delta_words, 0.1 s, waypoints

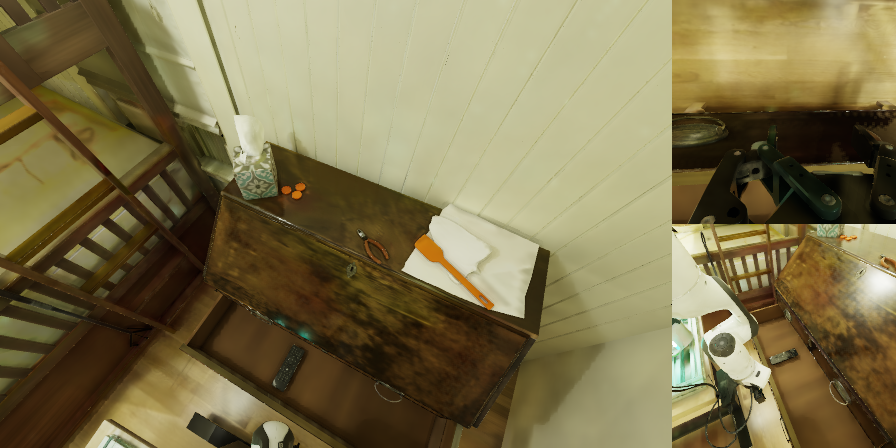R -85 1143 -165, -1 99 15, -90 -7 44, 76. Camera 1021, 0 86 51, 100 0 0

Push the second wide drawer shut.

R right 11 down 35 away 28 tipaway 5 cw 1 tipright 7 close 1
